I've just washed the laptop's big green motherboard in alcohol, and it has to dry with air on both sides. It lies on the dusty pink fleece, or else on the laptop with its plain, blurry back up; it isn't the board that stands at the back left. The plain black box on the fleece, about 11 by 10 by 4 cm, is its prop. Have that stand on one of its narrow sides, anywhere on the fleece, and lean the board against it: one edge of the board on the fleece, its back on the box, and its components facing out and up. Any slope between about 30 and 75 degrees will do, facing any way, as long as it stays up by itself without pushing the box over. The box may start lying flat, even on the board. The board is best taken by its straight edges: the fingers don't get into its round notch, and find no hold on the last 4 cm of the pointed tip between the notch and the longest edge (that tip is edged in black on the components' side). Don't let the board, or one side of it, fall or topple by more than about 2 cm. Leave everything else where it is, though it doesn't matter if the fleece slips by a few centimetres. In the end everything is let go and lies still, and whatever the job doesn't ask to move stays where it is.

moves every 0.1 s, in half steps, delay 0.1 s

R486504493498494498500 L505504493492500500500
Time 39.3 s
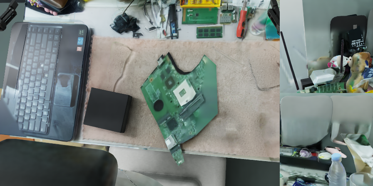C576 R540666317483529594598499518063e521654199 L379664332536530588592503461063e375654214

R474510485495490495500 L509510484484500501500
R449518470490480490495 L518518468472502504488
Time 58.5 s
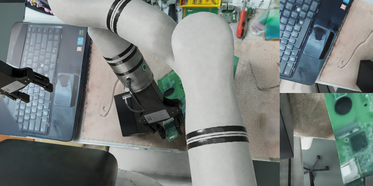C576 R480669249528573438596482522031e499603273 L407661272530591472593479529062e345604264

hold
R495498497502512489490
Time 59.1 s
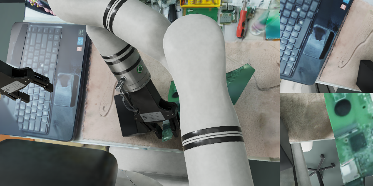C576 R477670248526572435594466501031e497603273 L407661272530591472593479529062e345604264

R491518496503532487490e517488504
R490512502504536489490
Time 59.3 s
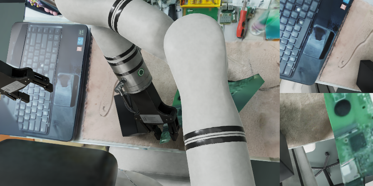C576 R476672248523571434592463492031e498603273 L407661272530591472593479529062e345604264

R491512504502536489490
R491508508500536492490
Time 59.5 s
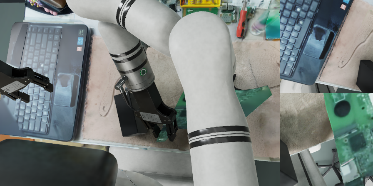C576 R475673248516571432588458477031e501603274 L407661272530591472593479529062e345604264

R490506510500536492490
R491504514501538494490
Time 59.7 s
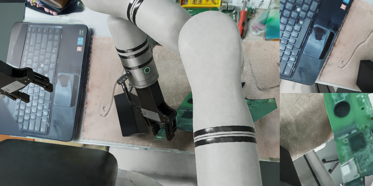C576 R474674249509571430582455465031e504604274 L407661272530591472593479529062e345604264

R487502517501538496490
R488500521500538498490
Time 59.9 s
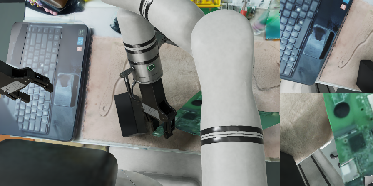C576 R473674251501571430576454454031e508604274 L407661272530591472593479529062e345604264

R486500521500538500490
R483500526500538502490
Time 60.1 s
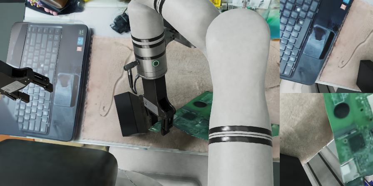C576 R471675254491571431568453443031e512604273 L407661272530591472593479529062e345604264

R482500529500538502490e542492495
R480500531500538500490e538492496
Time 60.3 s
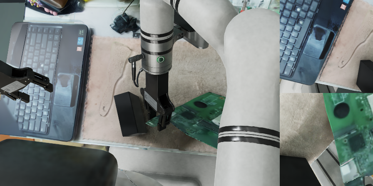C576 R469675257481572433560454434031e516604273 L407661272530591472593479529062e345604264

R479500535502538500490
R475500538502538502490
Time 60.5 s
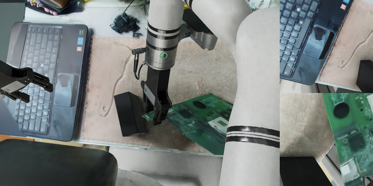C576 R468675259475572435552454428031e519603273 L407661272530591472593479529062e345604264

R474500540500538502490
R475500544500538500490
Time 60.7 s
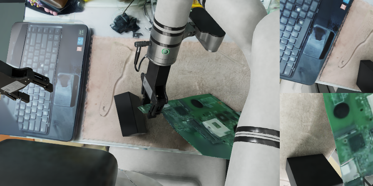C576 R465675265464572441539454420031e523603272 L407661272530591472593479529062e345604264

R471500547502538500490
R470500549502538502490
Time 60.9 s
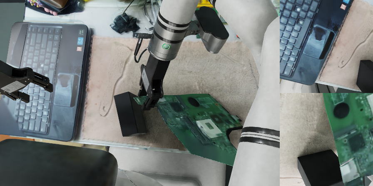C576 R462675270457573447527454415031e526604271 L407661272530591472593479529062e345604264

R470500551502538502490
R471502553502538500490
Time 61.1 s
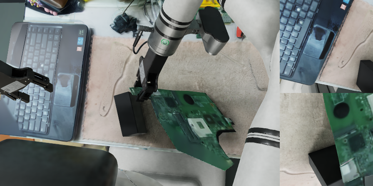C576 R460675274452573452518455413031e528604270 L407661272530591472593479529062e345604264

R469500556502538500490
R480498533502522502490
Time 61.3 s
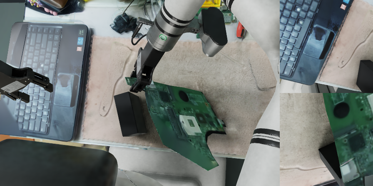C576 R456676281445574462501455411031e530604269 L407661272530591472593479529062e345604264

R484498528502518502490
R481500535500524500490
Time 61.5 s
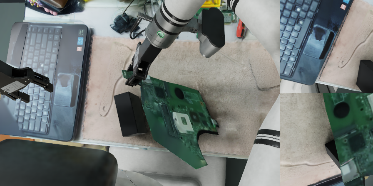C576 R455676283443574465498455410031e531603269 L407661272530591472593479529062e345604264

R481500535502522500490
R488500521502512500490
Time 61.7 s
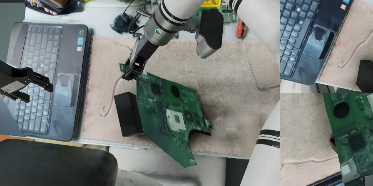C576 R453676287440575471488456411031e532603268 L407661272530591472593479529062e345604264

R491500516500510500490
R490500519500512500490
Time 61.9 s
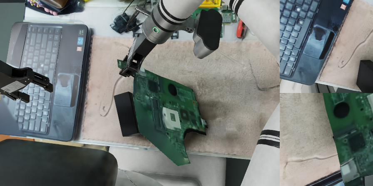C576 R452676289440575473485456412031e532603268 L407661272530591472593479529062e345604264

R490500519500512500490
R491500514500510500490
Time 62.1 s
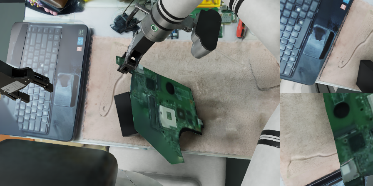C576 R451676291439575476481456412031e532603268 L407661272530591472593479529062e345604264

R493500514502510500490
R493500514502510500490
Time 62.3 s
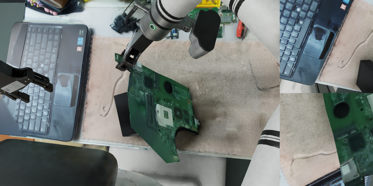C576 R450676292438576478478456413031e533603268 L407661272530591472593479529062e345604264

R493500516500510500490
R494500510500506500490
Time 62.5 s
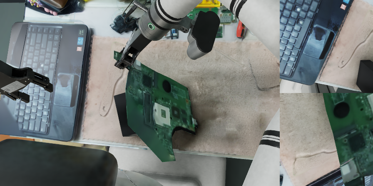C576 R450676293438576480475457413031e533603268 L407661272530591472593479529062e345604264

R497500503
Re502510498
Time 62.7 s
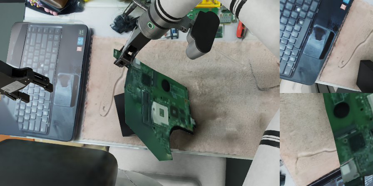C576 R449676294438576481474457414031e533603268 L407661272530591472593479529062e345604264

Re502510498
hold
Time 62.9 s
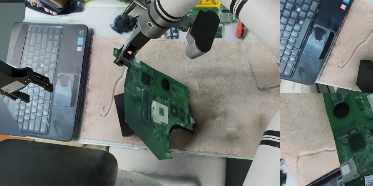C576 R449676294438576481474457414031e533603268 L407661272530591472593479529062e345604264

hold
hold
